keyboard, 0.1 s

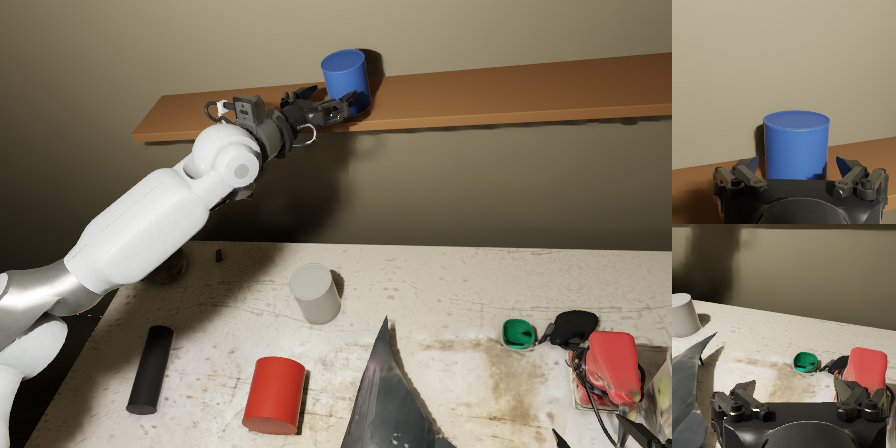R 214 675 195, -15 54 83, 99 2 17, 89. L -85 412 725, 50 17 85, 86 0 -51, 89. Camera 894, -15 72 68, 98 20 0

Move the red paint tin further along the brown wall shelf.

R> a5 r7 w10 L> a3 r1 s5
